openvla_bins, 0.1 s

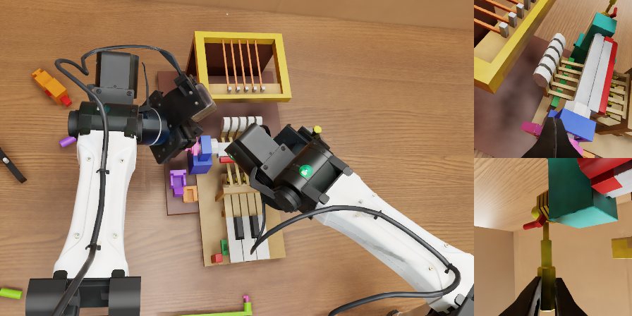R 133 -38 746, 38 -45 81, -76 -65 0, 13. L -72 -48 729, 59 -2 81, 47 82 -32, 0. Camera 860, 23 -28 -93

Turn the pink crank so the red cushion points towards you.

129 128 128 126 129 129 0 128 128 128 128 128 128 0
